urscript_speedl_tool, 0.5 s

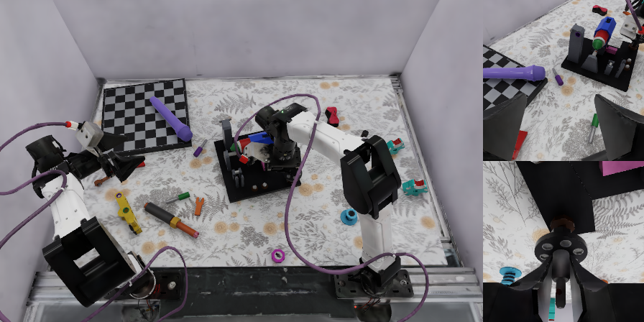R 133 884 497, 0 100 -1, 0 1 100, 18. L -301 726 479, 75 9 66, 66 -1 -75, 80. Camera 963, -2 86 51, 100 2 0

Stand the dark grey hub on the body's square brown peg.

speedl(in_tool([0.000, -0.001, 0.014, -0.01, -0.01, 0.00]), a=5) # right
rq_move(247) # right
speedl(in_tool([0.000, 0.000, 0.000, 0.00, 0.00, 0.00]), a=5) # left
rq_move(35) # left
